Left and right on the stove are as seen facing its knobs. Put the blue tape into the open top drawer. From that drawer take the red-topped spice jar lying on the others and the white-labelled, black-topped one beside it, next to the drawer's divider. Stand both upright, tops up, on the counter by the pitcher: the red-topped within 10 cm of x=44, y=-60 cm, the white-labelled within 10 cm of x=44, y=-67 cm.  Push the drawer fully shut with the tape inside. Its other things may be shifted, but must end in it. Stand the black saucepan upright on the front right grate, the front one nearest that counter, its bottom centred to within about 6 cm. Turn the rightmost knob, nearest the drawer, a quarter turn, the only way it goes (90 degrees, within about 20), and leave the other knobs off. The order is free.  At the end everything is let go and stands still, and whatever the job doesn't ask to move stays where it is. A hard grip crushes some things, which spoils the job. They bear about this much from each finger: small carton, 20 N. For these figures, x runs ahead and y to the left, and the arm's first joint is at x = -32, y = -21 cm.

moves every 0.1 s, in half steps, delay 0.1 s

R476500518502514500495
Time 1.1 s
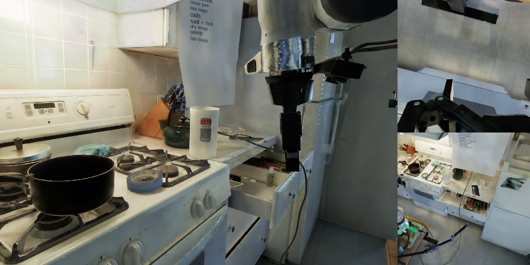C511 R545538366517598500469505405089e646437345

R453502536504530503495
R408504570505556505486
R370504600507574505490
R342506619507586505483
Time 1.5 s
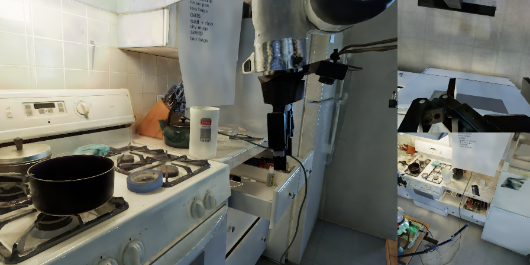C511 R539538370515599499454506412078e641436347

R328512629505592505491
R321518630506596503486
R319522629506598503493
R320526627508598503491
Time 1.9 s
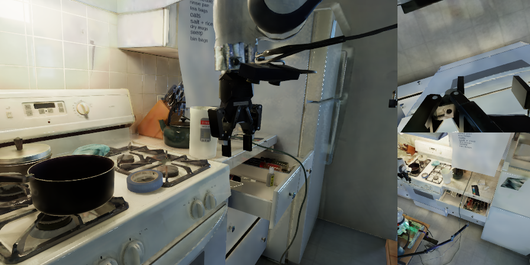C511 R518539388509599496419506441060e623438358

R320528625507596505500
R322534626507596505500
R324538626507596505500
R331540621509590506500
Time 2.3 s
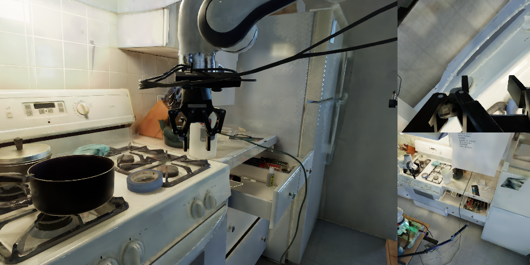C511 R495544405504600496401504486054e603447370

R340540615509586504500
R367534593508570503500
R391524573506556501500
R428510546504536499500
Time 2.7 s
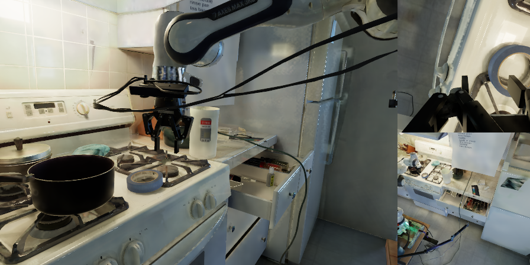C511 R476550421499600499404500527054e587461379

R456498527503522496500
R475490514503512496500
R486486508503506496500
R493486507
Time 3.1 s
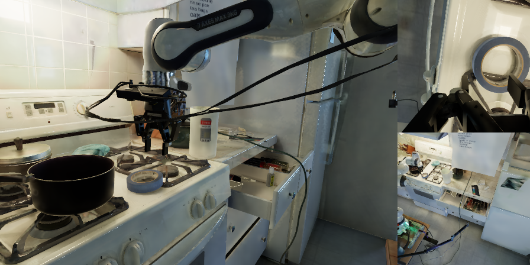C511 R469552425499600499407499537054e581469381

R497488506
R497492504
hold
hold
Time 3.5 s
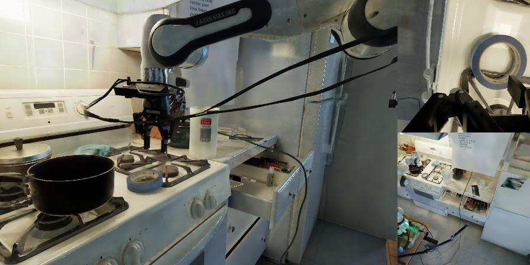C511 R468551425500600500408500538054e580470381

hold
hold
hold
hold
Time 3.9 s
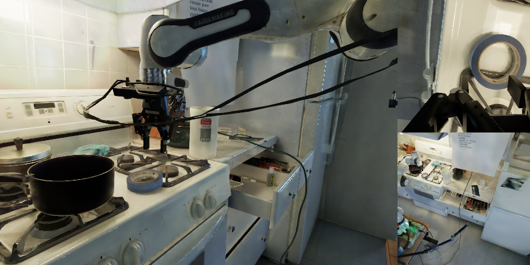C511 R468551426500600500408500539054e579471381

hold
R506528499500508500500
R511558498500516500500
R515590497500522502500
R515614495500524502500
R513614494499520504500
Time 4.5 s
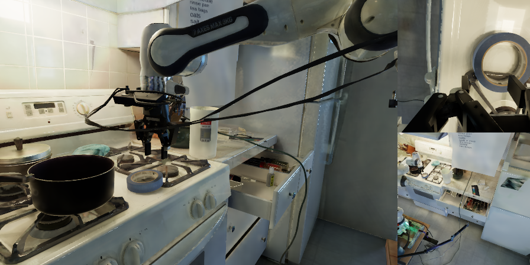C511 R469558426501600500411501545054e579471382

R511604494499514504500
R507584493499508504500
R503570492499504504500
R501544494499504506500
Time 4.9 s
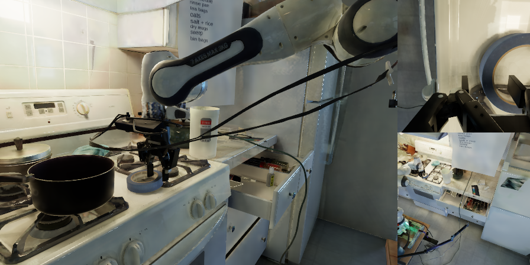C511 R471574426502600500414502551054e577474382

R501524494499502506500
R501510494
R501502494
R501502494
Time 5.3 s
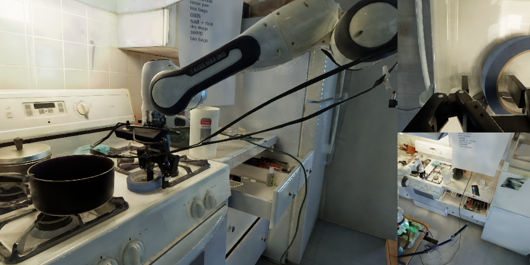C511 R471578426502600501414501551054e576476383

R501502494
R503500492
R507498493
R507494493
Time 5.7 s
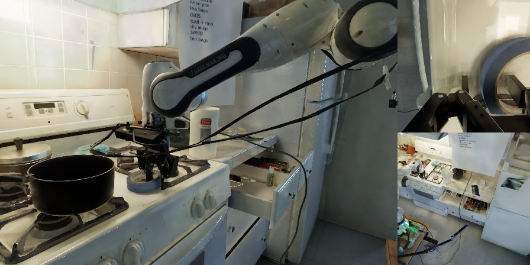C511 R470579426500600501414500551054e576475383

R507492495
R505494497
R502496498
hold
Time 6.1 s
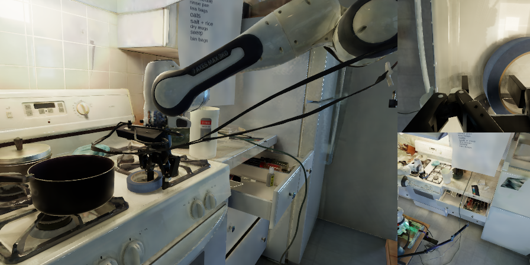C511 R471578425500600500415500552054e577474382

hold
R498504502
R498504502
R496502501
R496502501
R496502501
R496502501
R496502501
R496502501
R496502501
R495502503
R497502504
R497502504500500500460
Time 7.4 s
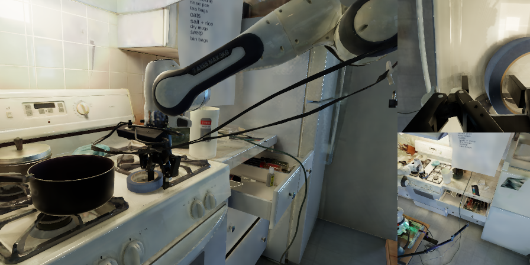C511 R471578425500600500415500552054e577473382

R495502503500500500460
R496502501500500500460
R496502501500500500460
R498500502500500500470
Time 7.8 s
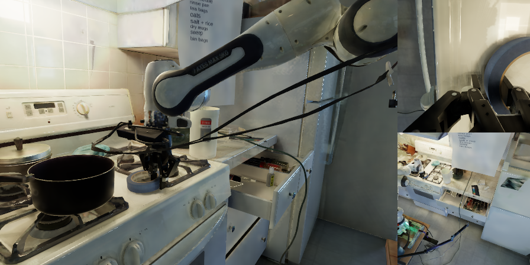C511 R471578425500600500414500552025e577474382

R500500500500500500481
R500500500500500500483
R500500500500500500483
R500500500500500500483
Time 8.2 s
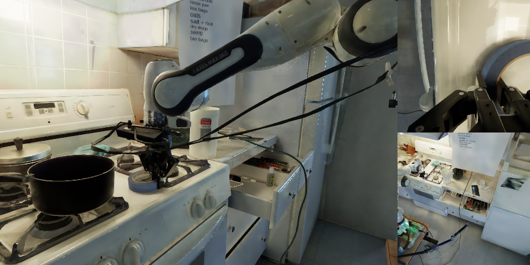C511 R471578425499600500414499552018e577474382

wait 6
R504470499
R511438498
R529410507500506498490
R554390514498514498490
R601402539498534498490
R639426560498552498490
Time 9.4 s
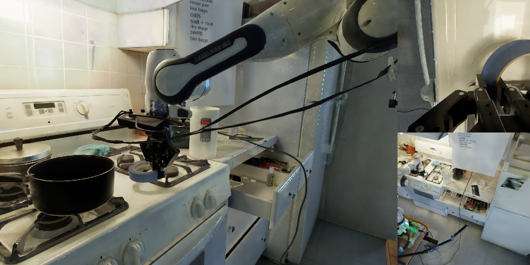C511 R471569428498600501416498554018e580470382

R677456575497566495490
R698476581496572497490
R700484582498576500490
R697486579498578502490
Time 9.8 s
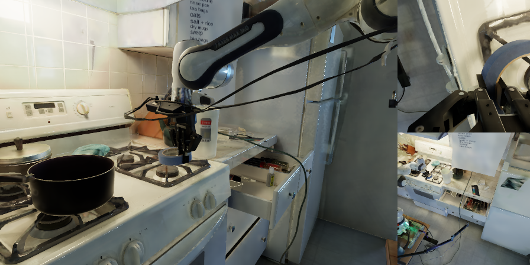C511 R491562443500600501435500576018e589461382

R689490576500576502490
R681492578500574502490
R672498583500572502490
R664504589499570504490
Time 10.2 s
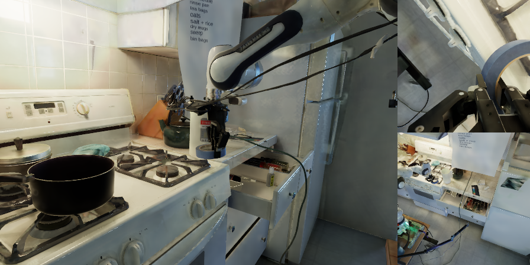C511 R517562460502600501467500594018e599454384

R655510598499568504490
R647516605499566504490
R636522613499562504490
R626530619500560502490
